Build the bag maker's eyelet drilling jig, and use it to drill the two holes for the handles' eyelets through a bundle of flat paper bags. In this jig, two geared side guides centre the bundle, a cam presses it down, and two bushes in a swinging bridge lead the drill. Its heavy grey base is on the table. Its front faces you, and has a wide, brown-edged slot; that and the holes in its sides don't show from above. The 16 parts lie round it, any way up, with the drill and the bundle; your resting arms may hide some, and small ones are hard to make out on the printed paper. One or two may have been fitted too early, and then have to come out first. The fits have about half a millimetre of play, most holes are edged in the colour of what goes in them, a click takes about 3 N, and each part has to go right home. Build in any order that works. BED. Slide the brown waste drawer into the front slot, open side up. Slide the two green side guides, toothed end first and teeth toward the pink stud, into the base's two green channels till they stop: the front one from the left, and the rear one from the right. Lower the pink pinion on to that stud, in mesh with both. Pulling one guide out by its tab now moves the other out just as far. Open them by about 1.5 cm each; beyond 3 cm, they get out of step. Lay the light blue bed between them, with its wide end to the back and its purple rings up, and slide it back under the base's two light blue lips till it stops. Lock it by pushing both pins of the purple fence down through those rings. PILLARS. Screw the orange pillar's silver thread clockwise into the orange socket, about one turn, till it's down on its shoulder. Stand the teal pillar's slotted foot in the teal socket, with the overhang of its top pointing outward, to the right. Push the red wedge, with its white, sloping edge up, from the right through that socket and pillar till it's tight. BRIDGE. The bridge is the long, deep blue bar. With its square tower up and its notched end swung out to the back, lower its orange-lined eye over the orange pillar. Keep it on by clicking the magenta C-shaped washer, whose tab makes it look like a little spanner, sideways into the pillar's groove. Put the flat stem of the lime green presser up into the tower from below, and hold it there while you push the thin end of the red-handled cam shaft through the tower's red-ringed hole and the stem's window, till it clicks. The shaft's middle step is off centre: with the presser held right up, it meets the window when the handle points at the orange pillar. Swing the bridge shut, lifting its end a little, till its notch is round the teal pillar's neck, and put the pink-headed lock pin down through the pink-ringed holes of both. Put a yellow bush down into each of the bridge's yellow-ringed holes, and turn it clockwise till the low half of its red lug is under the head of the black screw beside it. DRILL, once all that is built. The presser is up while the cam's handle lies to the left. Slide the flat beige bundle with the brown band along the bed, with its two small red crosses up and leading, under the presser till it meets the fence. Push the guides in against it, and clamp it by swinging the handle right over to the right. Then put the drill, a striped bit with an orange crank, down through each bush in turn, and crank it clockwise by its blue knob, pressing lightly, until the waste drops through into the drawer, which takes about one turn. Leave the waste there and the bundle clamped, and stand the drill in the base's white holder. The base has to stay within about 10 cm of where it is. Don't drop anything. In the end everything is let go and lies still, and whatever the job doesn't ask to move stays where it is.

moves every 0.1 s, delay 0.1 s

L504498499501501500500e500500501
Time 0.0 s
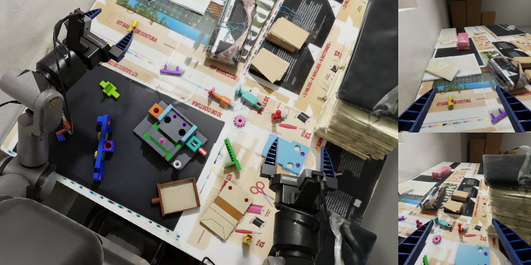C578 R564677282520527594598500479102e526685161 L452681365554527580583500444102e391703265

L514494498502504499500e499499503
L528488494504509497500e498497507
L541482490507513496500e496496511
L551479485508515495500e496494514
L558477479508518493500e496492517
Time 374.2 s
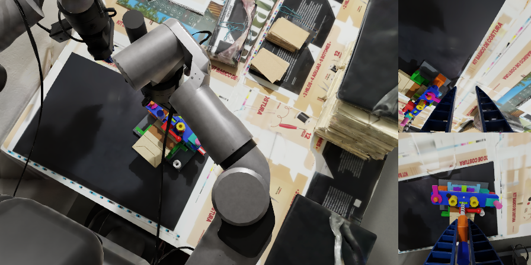C578 R486688306499600500580501441017e521618253 L446698348505600493494507600032e393636311

R509503492
R507502494
R506502495499500501490e506494495
R505502495e505493495
R507500496
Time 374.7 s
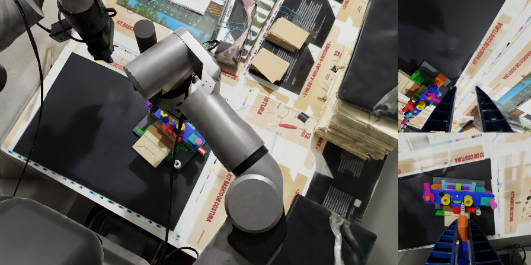C578 R489690303498600499580501441017e526618250 L446698348505600493494507600032e393636311

R505500496
R504500496
R502500498
hold
hold
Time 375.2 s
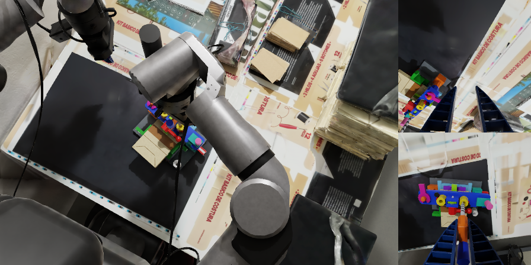C578 R491691301498600499581501441017e528617249 L446698348505600493494507600032e393636311

hold
R501501499
R501502498
R501503498
R501503499
R501503499
R501503500
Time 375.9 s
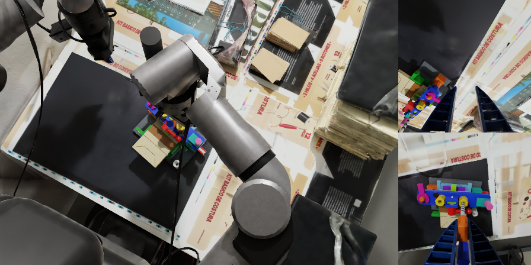C578 R491692301498600499581501441017e528618249 L446698348505600493494507600032e393636311

R500503500
R500503500
R500502500
hold
hold
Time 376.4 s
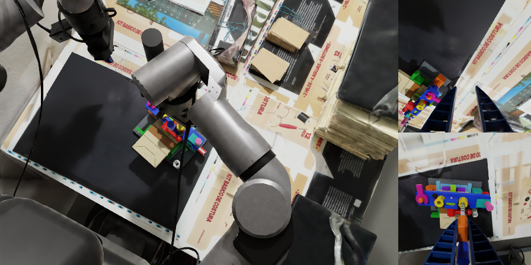C578 R491693301498600499580501441017e528619249 L446698348505600493494507600032e393636311

hold
R500508500
R500516500
R500519499
R500515499
R500511500
R500509500
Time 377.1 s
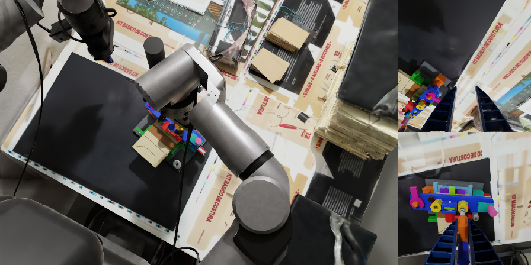C578 R491700301498600499580501441017e529621249 L446698348505600493494507600032e393636311

R500508500
R500508500
R500508500
R500507500
R500505500
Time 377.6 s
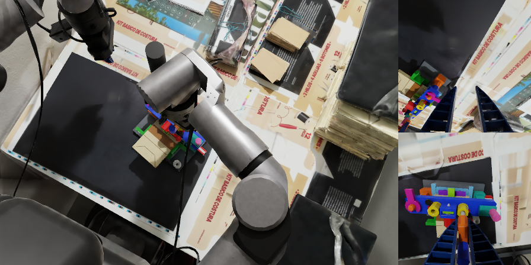C578 R491704301498600499580501441017e529623249 L446698348505600493494507600032e393636311

R500504500
hold
hold
hold
hold
R500500500501500499516
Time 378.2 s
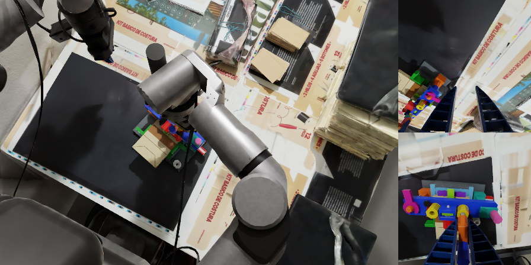C578 R491705301498600499580501441017e529624250 L446698348505600493494507600033e393636311

R500500500501500499516
R497495496500500500513
R495490494
R494487492
R493487492
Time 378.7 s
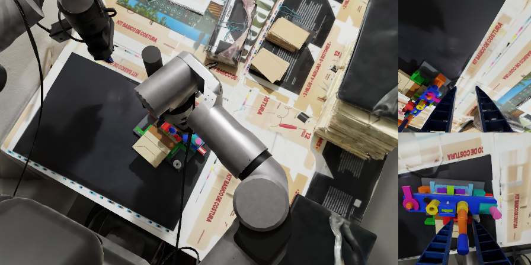C578 R490703299499600499580501440032e529623249 L446698348505600493494507600033e393636311

R493488491
R493488491
R496491495500499500475
R499495499501499500475
R500498500501500500486
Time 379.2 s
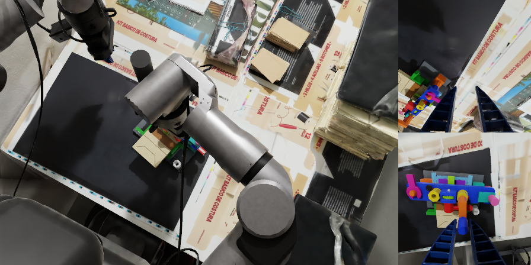C578 R487699295499600499581501441020e530620248 L446698348505600493494507600033e393636311

R500499501501500500490
R499499501500500500490
R499499501500500500490
hold
hold
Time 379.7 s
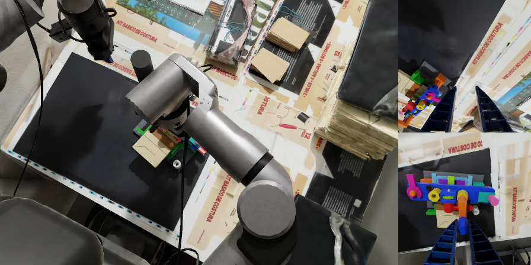C578 R487699295499600499580501441018e530620248 L446698348505600493494507600033e393636311

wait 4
R495502505500500500506
R490504509
R491504513
R494504515
R499504516
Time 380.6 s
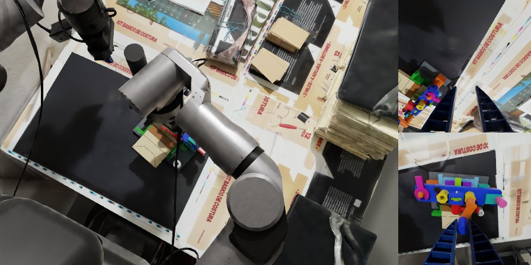C578 R484699299499600500581501441018e526621251 L446698348505600493494507600033e393636311

R502504516
R507505515
R510505513
R514505511
R517505509
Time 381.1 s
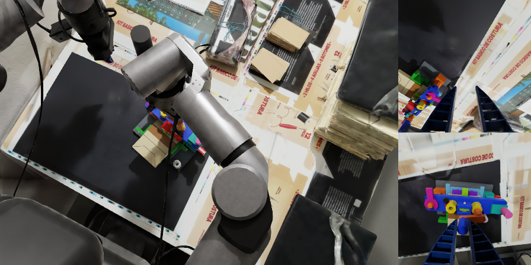C578 R486699307498600500581502442018e522622254 L446698348505600493494507600033e393636311

R518505504
R521505501
R521505495
R520505492
R517506487
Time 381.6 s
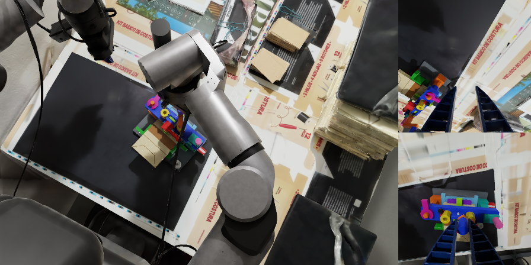C578 R493699309498600501581502441018e524623252 L446698348505600493494507600033e393636311

R516506484
R513506481
R509506479
R503506478
R499506478e513506491
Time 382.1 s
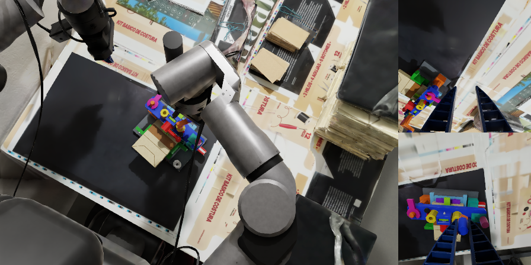C578 R499699303499600501580502441018e531622248 L446698348505600493494507600033e393636311

R494506480e510507493
R490506480
R486505484
R485502490
R490502495
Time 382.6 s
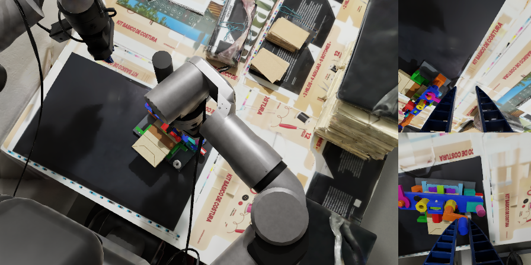C578 R495701295499600500580500441018e535623245 L446698348505600493494507600033e393636311

R490502498
R489502499
R488502499
R492502500
R494502501
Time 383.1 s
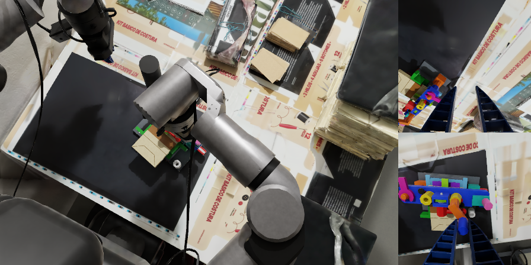C578 R491701294499600500581501441018e533623246 L446698348505600493494507600033e393636311

R494502502
R493503502
R493503503
R494503503
R497503501
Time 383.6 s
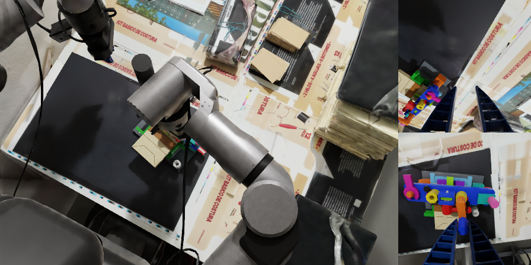C578 R488701295499600500581501441018e531623248 L446698348505600493494507600033e393636311

R499503500
R500503499
R500503499
R500503499
R500503499
R500503499
R500503499
R500503499
R500503499
R500503499
R500503499
R500503499
R500501500500500500515
R500500500500500500515
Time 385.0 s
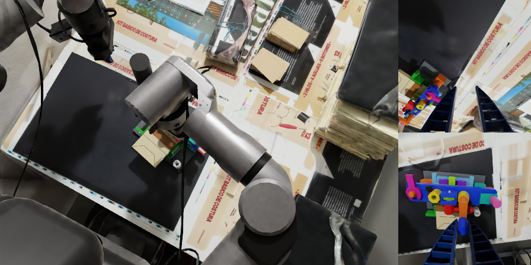C578 R487701296499600500581501441020e530623248 L446698348505600493494507600033e393636311

R503505504500500500510
R506510507
R505509504
R504509503
R504509505
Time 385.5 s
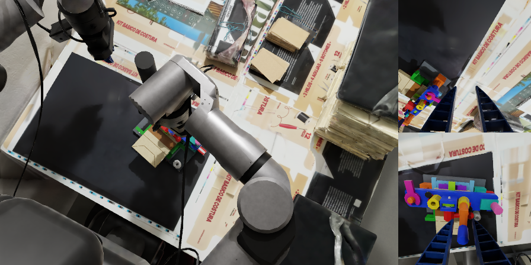C578 R488703298499600501581501441032e530624249 L446698348505600493494507600033e393636311

R505510505
R503507502
R503506501
R503506502
R504507503
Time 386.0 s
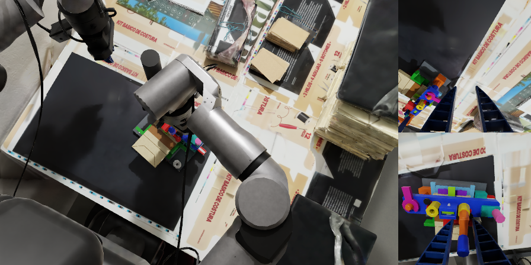C578 R490706300499600501581501441032e530626249 L446698348505600493494507600033e393636311

R503507503
R503507503
R502505501499501500475
R501503499499501500475
R501501499499500500486
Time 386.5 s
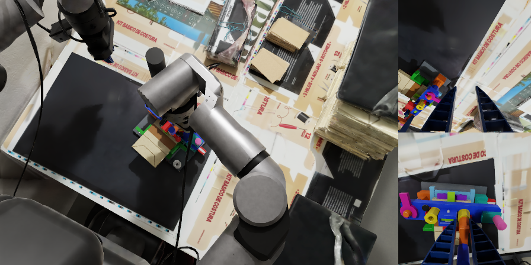C578 R491708302499600500581501441019e529627250 L446698348505600493494507600033e393636311

R500501499499500500490
R500501499500500500491
R500501499500500500491
hold
hold
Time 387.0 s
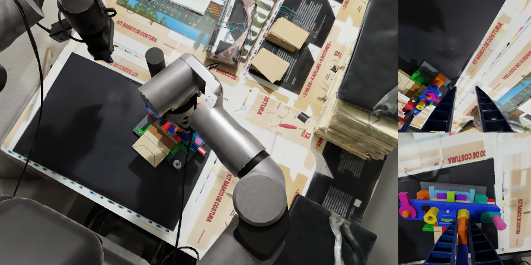C578 R491708301499600500581501441017e529627250 L446698348505600493494507600033e393636311

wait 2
R500497499
R500493499
R500478500
R500464501
R500457502
R500458502
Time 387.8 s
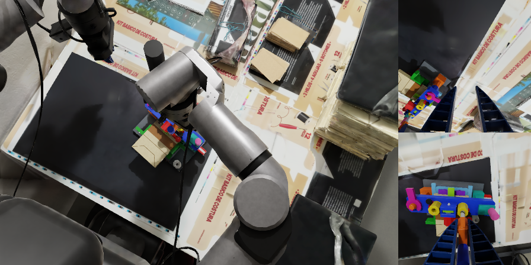C578 R491700300499600499581500441017e529623249 L446698348505600493494507600033e393636311

R499459492
R497460481
R496474471
R495489467
R496497468
